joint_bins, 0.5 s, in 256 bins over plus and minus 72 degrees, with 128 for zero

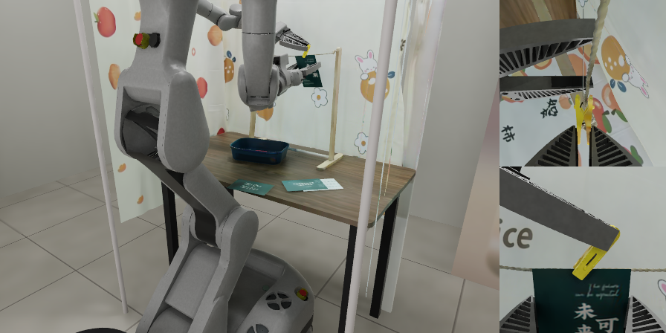R joints -65 4 -32 -71 -14 19 -41, 674 -25 393, 97 -7 23, -10 -99 10, 97. L joints -16 34 117 -47 105 39 60, 640 -29 467, 9 -94 -34, 91 -7 41, 13. Camera -693 -689 516, 77 54 -35, 57 -82 0

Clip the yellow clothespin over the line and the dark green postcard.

129 128 128 129 128 129 128 203 129 127 128 130 128 128 129 18
